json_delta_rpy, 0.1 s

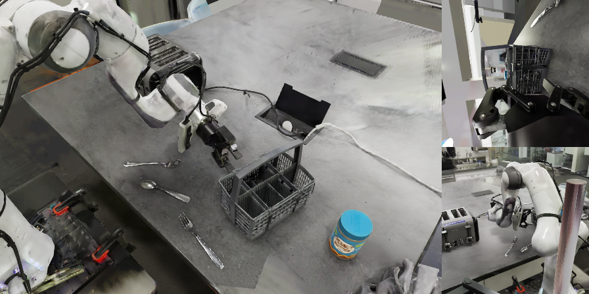R 533 -272 91, -23 -95 -23, 5 22 -97, 88. Camera 67 -619 765, 52 46 -72, 66 -75 0

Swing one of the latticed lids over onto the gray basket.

{"arm": {"position": {"x": -1.2, "y": -4.1, "z": -1.5}}}
